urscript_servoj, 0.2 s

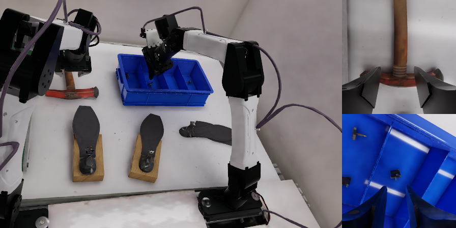R joints 18 127 104 -36 2 -12, 500 -151 69, 46 13 -88, 46 -88 11, 30. L joints -23 118 89 -26 -17 -23, 467 146 79, 60 7 -80, 11 -99 -1, 52. Camera -267 192 715, 61 -39 -69, -25 -92 30
servoj([0.3115, 2.2253, 1.8142, -0.6213, 0.0328, -0.2136]) # right
rq_move(168) # right
servoj([-0.4003, 2.0528, 1.5461, -0.4617, -0.3012, -0.3995]) # left
rq_move(104) # left

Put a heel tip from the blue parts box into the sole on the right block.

servoj([0.3008, 2.2449, 1.8529, -0.6314, -0.0068, -0.2334]) # right
servoj([-0.4003, 2.0528, 1.5461, -0.4628, -0.3012, -0.3995]) # left
rq_move(103) # left
